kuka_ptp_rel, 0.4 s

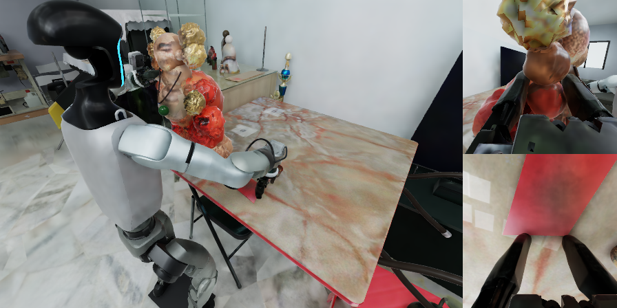R joints -45 -51 36 43 -17 -14 79, 291 -260 336, -4 14 -99, 99 15 -2, 44. L joints -35 71 -9 13 -90 12 -70, 297 155 671, 23 -90 36, -97 -23 3, 43. Camera -192 -468 854, 67 46 -58, 57 -82 0

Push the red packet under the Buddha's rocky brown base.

R: PTP_REL {A1 0.19, A2 -0.10, A3 -0.07, A4 -0.33, A5 0.02, A6 0.18, A7 0.02}
R: GRIP(45.1)
L: GRIP(25.3)
